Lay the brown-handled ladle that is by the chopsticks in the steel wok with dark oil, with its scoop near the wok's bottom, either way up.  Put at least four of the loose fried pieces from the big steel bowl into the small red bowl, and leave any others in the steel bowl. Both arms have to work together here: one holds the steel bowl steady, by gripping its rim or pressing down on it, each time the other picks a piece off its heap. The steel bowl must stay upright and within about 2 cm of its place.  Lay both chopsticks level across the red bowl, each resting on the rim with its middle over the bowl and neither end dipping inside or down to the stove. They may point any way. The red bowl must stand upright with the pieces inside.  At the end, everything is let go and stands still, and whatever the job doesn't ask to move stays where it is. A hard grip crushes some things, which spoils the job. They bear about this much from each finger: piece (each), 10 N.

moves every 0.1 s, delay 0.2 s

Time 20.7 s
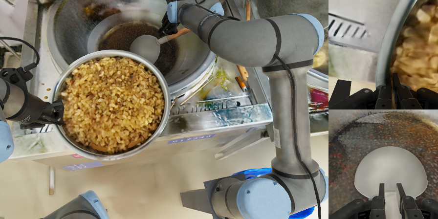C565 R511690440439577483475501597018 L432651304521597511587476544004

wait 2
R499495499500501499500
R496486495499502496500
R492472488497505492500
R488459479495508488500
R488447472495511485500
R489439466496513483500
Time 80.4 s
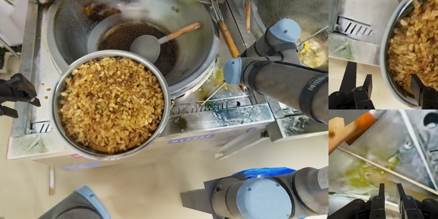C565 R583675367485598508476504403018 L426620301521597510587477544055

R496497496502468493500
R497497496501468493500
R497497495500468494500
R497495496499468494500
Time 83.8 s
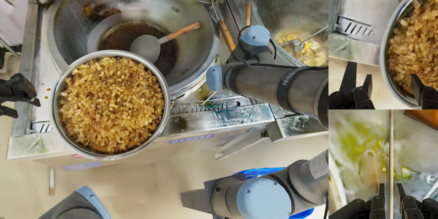C565 R580688364500600500570500428018 L426620301521597510587477544055

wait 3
R500496500
R500491500
R496490496
R491492493
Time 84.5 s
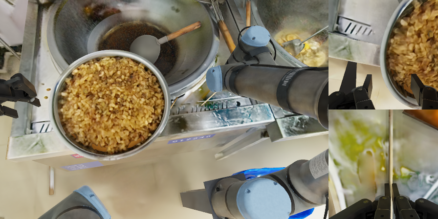C565 R580687364500600500570500429004 L426620301521597510587477544055

R489494489
R489494489
R493496492
R495492495
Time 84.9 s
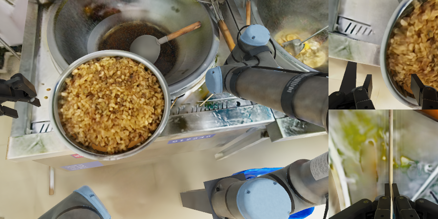C565 R577684361500600500570500429004 L426620301521597510587477544055

R498488497
R497483497
R497483498
R497483498
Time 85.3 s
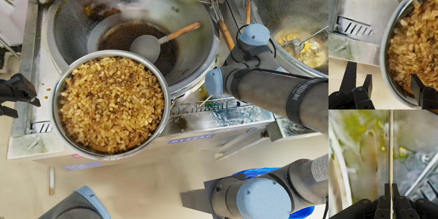C565 R575681359500600500570500429004 L426620301521597510587477544055

R498484498
R498484498
R497484498
R497483498
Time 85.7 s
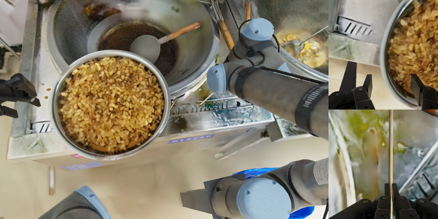C565 R574675358500600500570500429004 L426620301521597510587477544055

R497483498
R497483497
R497484498
R498490499
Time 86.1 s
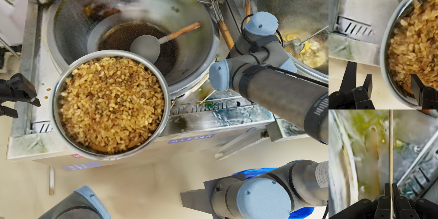C565 R573669357500600500570500429004 L426620301521597510587477544055

R500496500
hold
hold
R500492500
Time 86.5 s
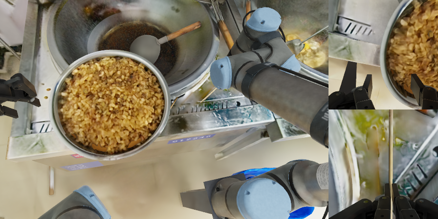C565 R573667357500600500570500429004 L426620301521597510587477544055

R500477500
R500471500
R500481500
R500494500
hold
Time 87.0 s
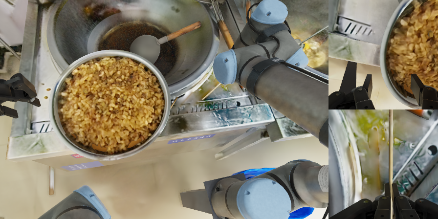C565 R573659357500600500570500429004 L426620301521597510587477544055

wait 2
R502499501500502500496
R506500503500506500496
R514500507500512500496
R521501510500519500496
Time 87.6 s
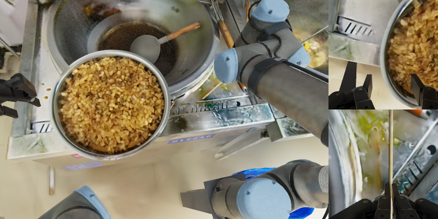C565 R574659357500600500569500427004 L426620301521597510587477544055

R529501513500525500496
R535502514500530500496
R541502515500534500496
R547502514500537500496
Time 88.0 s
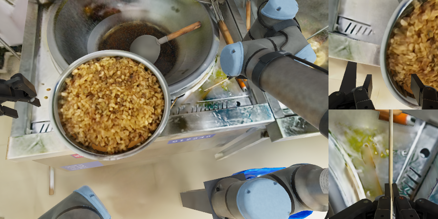C565 R583659361500600500545500411004 L426620301521597510587477544055

R552503514500540500496
R556504512500542500496
R558504510500543500496
R561504507500543500496
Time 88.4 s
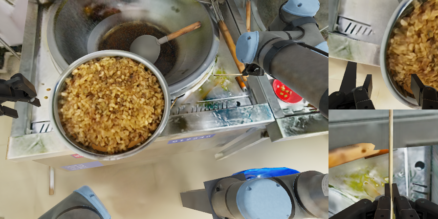C565 R601660366500600500496500400004 L426620301521597510587477544055

R561505505500543500496
R561506501500542500496
R558506498500540500496
R555506496500536500496
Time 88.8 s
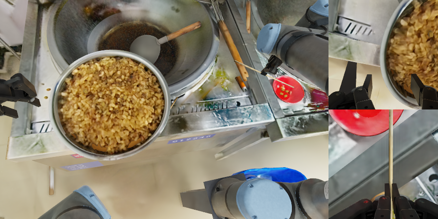C565 R623662368500600500444500417004 L426620301521597510587477544055

R550506495500533500496
R544505494499528500496
R537504494499524500496
R527503494500517500496
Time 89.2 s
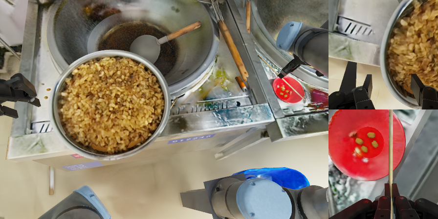C565 R642664367500600500414500448004 L426620301521597510587477544055

R517503496500511500496
R507502498500504500496
R502502499
hold
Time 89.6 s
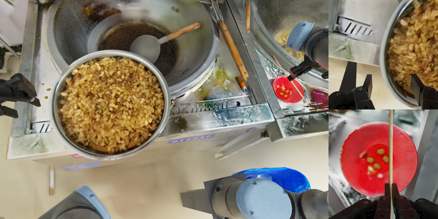C565 R649665366500600500407500463004 L426620301521597510587477544055

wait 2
R501512500
R501534500
R500542499
R500528499
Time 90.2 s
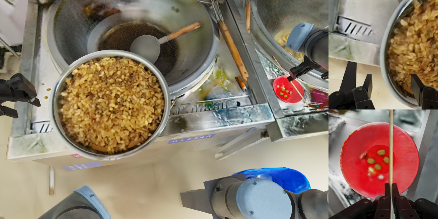C565 R650669366500600500407500463004 L426620301521597510587477544055

R500508500
hold
hold
hold
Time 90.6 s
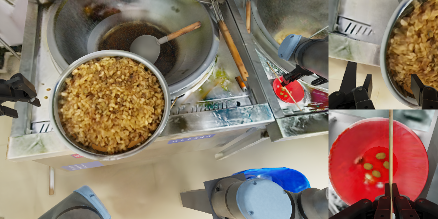C565 R649676365500600500407500463004 L426620301521597510587477544055

R500500500500500500514
R500500500500500500509
R500500500500500500509
hold
R500499500
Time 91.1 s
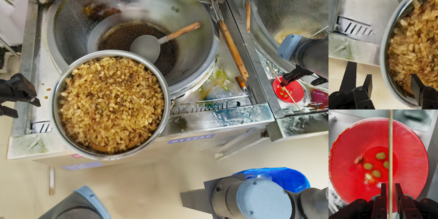C565 R650676365500600500407500463015 L426620301521597510587477544055

hold
R500494500
R500488500
R500483500500500500505
